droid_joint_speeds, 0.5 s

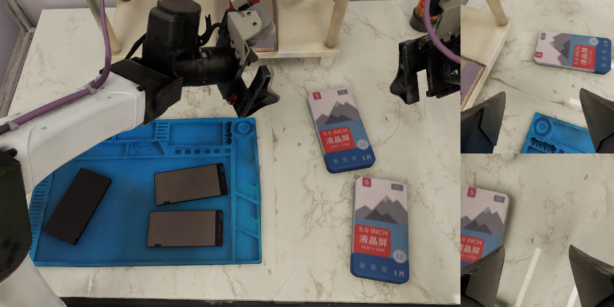R joints -4 96 70 -20 -19 -19, 438 -282 132, 68 30 -67, 40 -92 0, 77. L joints -28 106 76 3 35 19, 417 -12 168, 38 -85 -37, -92 -40 -4, 86. Camera 1 1 701, 45 6 -89, 3 -100 -5

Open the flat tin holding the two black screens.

[0.04, 0.10, -0.24, 0.33, 0.03, 0.02, 0.12, -0.14, 0.42, -0.02, 0.32, 0.08, -0.03, 0.00]
